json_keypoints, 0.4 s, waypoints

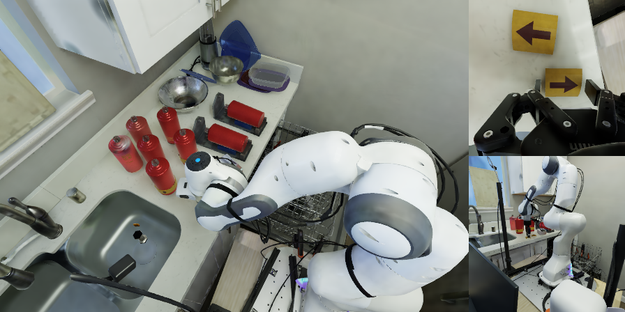R 484 -54 19, -1 2 -100, -93 36 2, 68. Camera 249 197 878, 25 -50 -83, -89 -45 0
{"arm": {"points": [485.1, -56.8, 139.0, 525.2, -70.0, 18.4, 443.2, -38.2, 19.7]}}

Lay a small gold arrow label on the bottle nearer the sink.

{"arm": {"points": [484.2, -53.7, 135.6, 524.3, -70.4, 15.4, 442.7, -37.4, 15.8]}}
